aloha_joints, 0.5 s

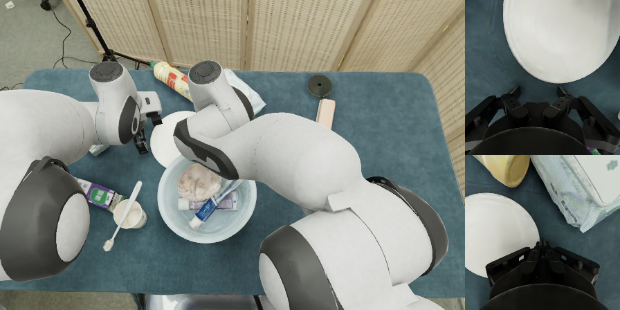R joints 18 49 12 -88 -17 136 -17, 620 76 20, 2 -4 -100, 18 -98 5, 1. L joints -1 36 7 -114 -2 149 26, 593 316 7, -3 4 -100, -90 -43 1, 85. Camera 234 -8 851, 37 4 -93, 11 -99 0
[-0.023, 0.626, 0.121, -1.996, -0.043, 2.598, 0.456, 1.00, 0.322, 0.851, 0.206, -1.544, -0.294, 2.365, -0.297, 0.01]

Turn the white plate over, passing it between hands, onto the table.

[-0.031, 0.659, 0.115, -1.960, -0.047, 2.594, 0.447, 1.00, 0.328, 0.881, 0.216, -1.543, -0.284, 2.384, -0.291, 0.00]
